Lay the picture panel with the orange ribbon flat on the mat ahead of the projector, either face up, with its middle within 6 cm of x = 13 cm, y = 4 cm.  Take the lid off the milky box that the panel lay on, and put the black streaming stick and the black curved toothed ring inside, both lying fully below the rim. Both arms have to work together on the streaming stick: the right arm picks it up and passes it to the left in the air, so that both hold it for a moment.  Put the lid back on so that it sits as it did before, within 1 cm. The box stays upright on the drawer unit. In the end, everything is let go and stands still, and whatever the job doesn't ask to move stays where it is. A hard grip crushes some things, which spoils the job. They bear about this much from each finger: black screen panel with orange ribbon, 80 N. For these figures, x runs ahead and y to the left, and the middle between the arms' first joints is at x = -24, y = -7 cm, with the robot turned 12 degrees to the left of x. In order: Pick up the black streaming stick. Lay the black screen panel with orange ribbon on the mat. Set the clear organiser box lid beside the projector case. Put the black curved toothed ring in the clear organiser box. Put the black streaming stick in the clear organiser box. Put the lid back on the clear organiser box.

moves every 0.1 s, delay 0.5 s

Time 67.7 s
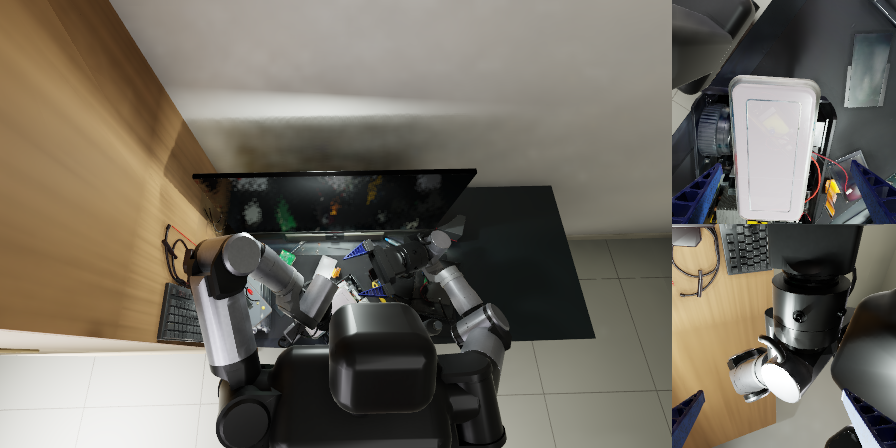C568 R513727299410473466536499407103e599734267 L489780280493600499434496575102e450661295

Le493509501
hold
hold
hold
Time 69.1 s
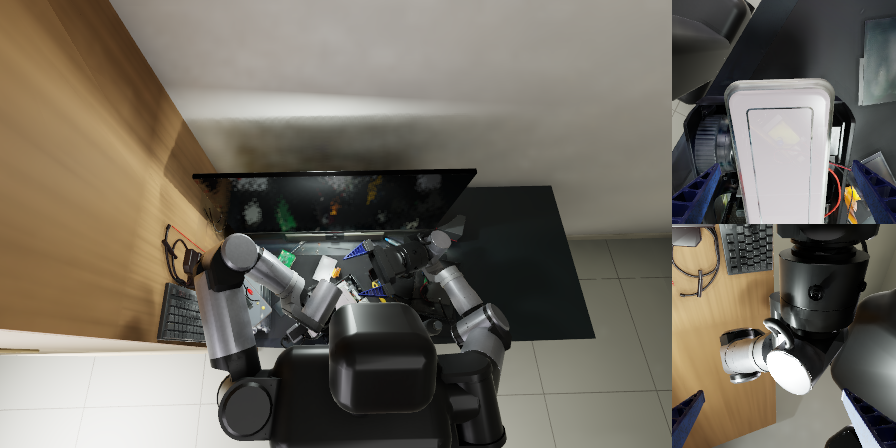C568 R513727299410473466536499407103e599734267 L491789279493600500440496580102e445677297

L500506500499499500500
L500506500
L500504499e494516497
L500504498e492518496
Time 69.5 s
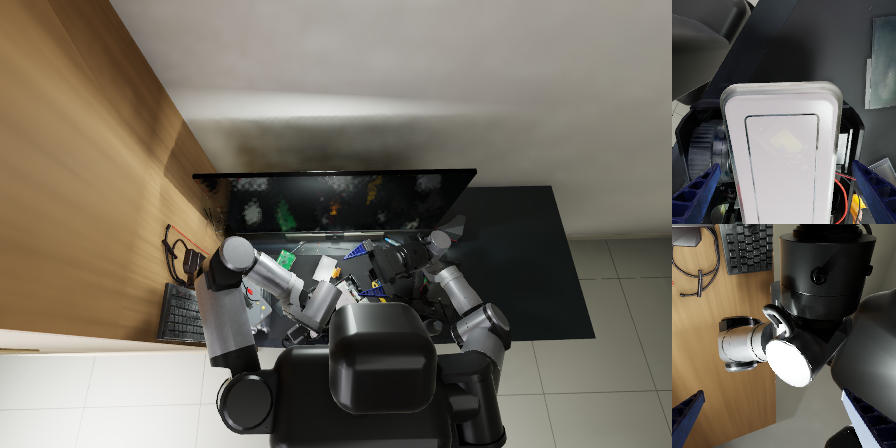C568 R513727299410473466536499407103e599734267 L491792279492600500440496580102e443684297

L501505498
L500503499500500500494
L500501500500500501494
L500500499500500501488
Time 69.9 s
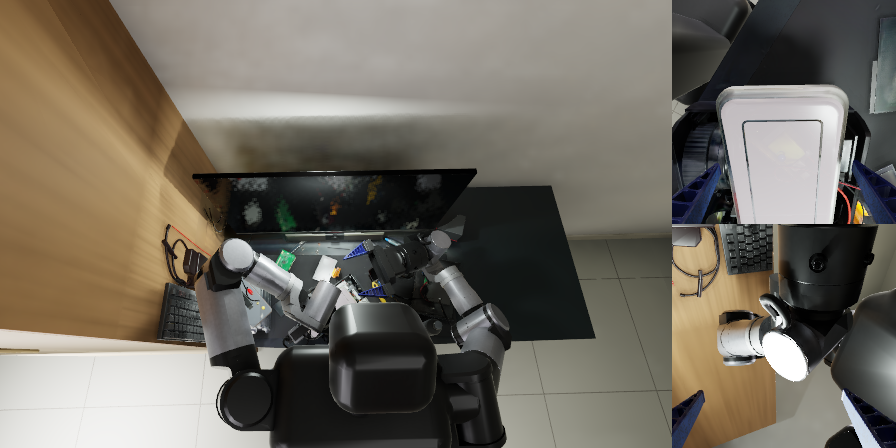C568 R513727299410473466536499407103e599734267 L491794279492600499439496579102e441687297

L500500500500500500488
L500500500500500500488
L500500500500500500488
L500500499500500500494
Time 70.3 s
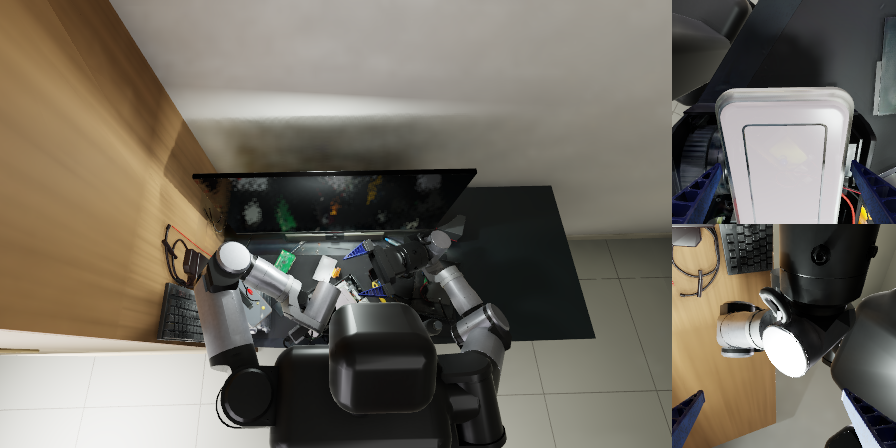C568 R513727299410473466536499407103e599734267 L491795279492600499439496579097e440691296

L500500499500500500494
L500500499500500500494
L500500499500500500504
hold
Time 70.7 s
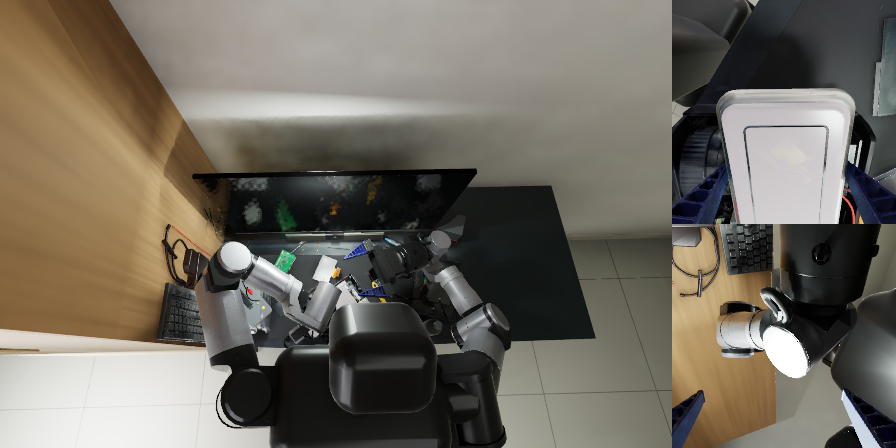C568 R513727299410473466536499407103e599734267 L491795279492600499439496579089e440691296

hold
L500488500
L500476500
L500462504501497499500
L499455505501495498500
L497449509502491497500
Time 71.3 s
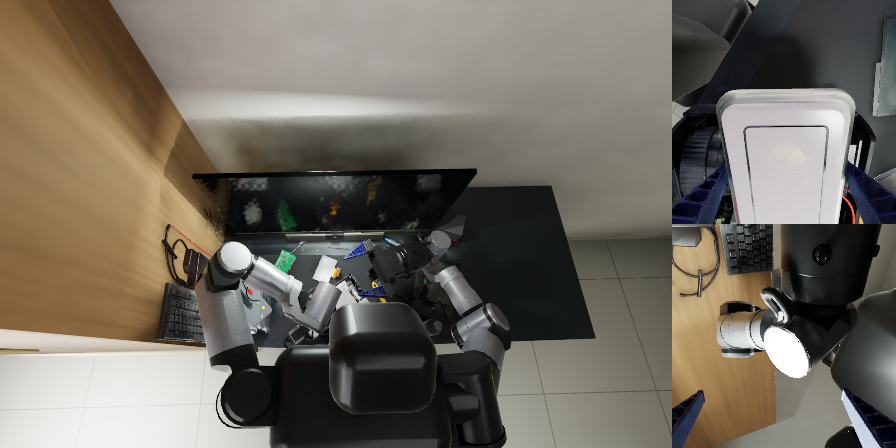C568 R513727299410473466536499407103e599734267 L491795279492600499439496579088e440690296

L496446510502488496500
L496446511502487496500
L495448511503487496500
L496459510503490497500e485464480
